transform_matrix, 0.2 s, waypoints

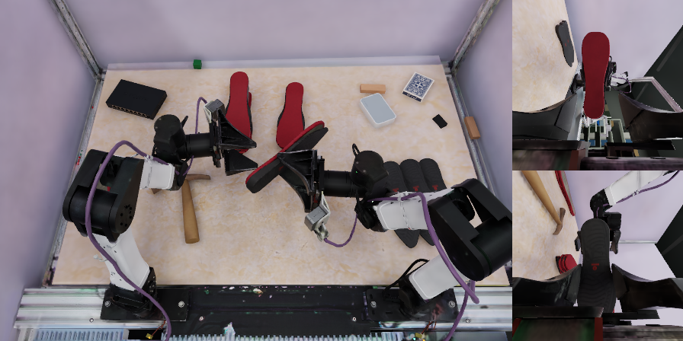R 266 -16 195, 8 100 -1, 0 1 100, 63. L 299 55 201, 9 -100 1, 1 1 100, 87. Camera -165 15 956, 49 3 -87, 1 -100 -3
right matrix: -0.997 0.003 0.080 0.266 0.080 0.013 0.997 -0.016 0.002 1.000 -0.014 0.195; gripper: 0.063
left matrix: 0.996 0.007 0.091 0.299 0.091 0.006 -0.996 0.055 -0.008 1.000 0.006 0.201; gripper: 0.087

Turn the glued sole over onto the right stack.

right matrix: -0.996 -0.017 0.091 0.265 0.091 0.009 0.996 -0.017 -0.018 1.000 -0.007 0.198; gripper: 0.030
left matrix: 0.995 -0.005 0.099 0.299 0.099 0.001 -0.995 0.055 0.005 1.000 0.001 0.201
